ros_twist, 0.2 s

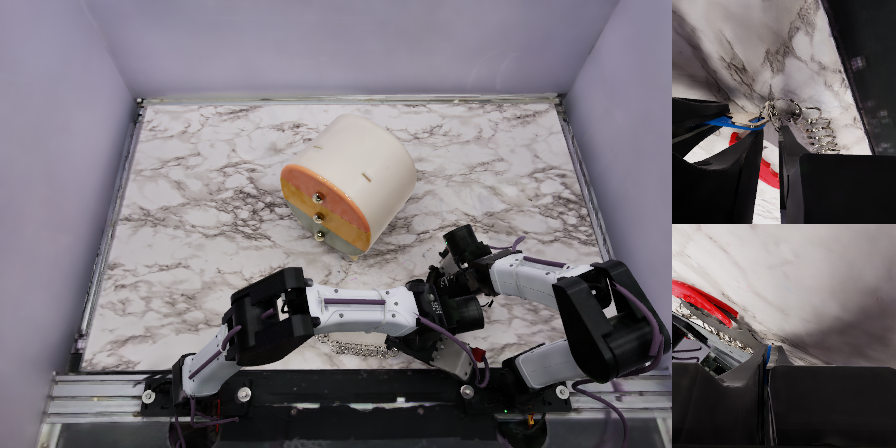R 147 -118 17, -2 59 -80, -40 -74 -54, 4. L 106 -88 25, 7 -10 -99, -89 45 -10, 15. Camera -164 38 965, 49 0 -87, -1 -100 0

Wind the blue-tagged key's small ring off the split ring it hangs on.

right_twist: {linear: {x: -0.002, y: -0.009, z: -0.003}, angular: {x: 0.00, y: 0.00, z: 0.00}}
right_gripper: {position: 0.001}
left_twist: {linear: {x: -0.004, y: -0.009, z: -0.001}, angular: {x: 0.00, y: 0.00, z: 0.00}}
left_gripper: {position: 0.014}
